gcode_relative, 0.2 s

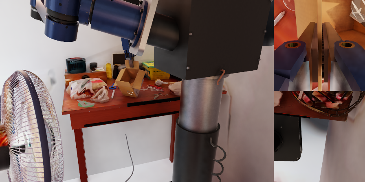R 333 -426 259, 2 1 -100, 0 -100 -1, 75. L 447 61 184, 15 -18 -97, -64 73 -24, 2. Camera -552 466 405, 86 -38 -33, -40 -92 0

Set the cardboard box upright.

T2 G91 G1 X24.5 Y-24.7 Z-16.4 A-0.1 B-0.1 C0.0 S0.0
